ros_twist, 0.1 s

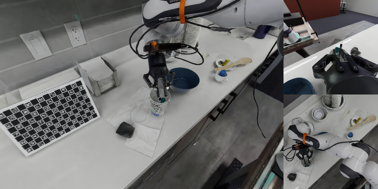R 522 287 139, -73 42 -54, 50 87 0, 28. Camera 268 600 567, 52 -42 -74, -63 -78 0

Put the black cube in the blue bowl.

twist: {linear: {x: 0.032, y: 0.015, z: 0.060}, angular: {x: -0.21, y: -0.20, z: -0.31}}
gripper: {position: 0.028}
